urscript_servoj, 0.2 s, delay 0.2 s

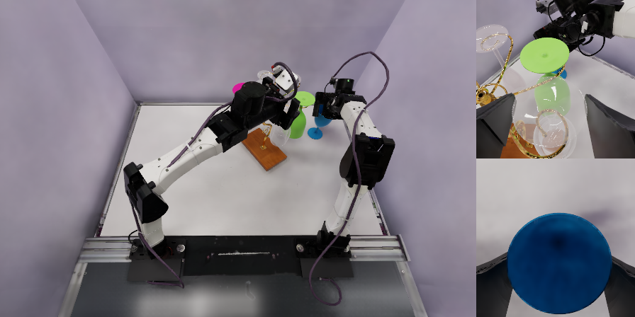R joints -8 122 109 -34 1 0, 544 -389 143, 66 -11 -74, -16 -99 0, 82. L joints -51 108 111 -9 0 1, 362 -150 385, 62 -78 -11, -78 -62 -2, 70. Camera -110 10 853, 51 0 -86, 0 -100 0
servoj([-0.1476, 2.1358, 1.8972, -0.5977, 0.0159, 0.0061]) # right
rq_move(13) # right
servoj([-0.8951, 1.8824, 1.9307, -0.1549, 0.0081, 0.0117]) # left
rq_move(48) # left

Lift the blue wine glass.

servoj([-0.1487, 1.9171, 1.7474, -0.5583, 0.0249, 0.0278]) # right
rq_move(61) # right
servoj([-0.8969, 1.8821, 1.8633, -0.1537, 0.0061, 0.0130]) # left
rq_move(94) # left
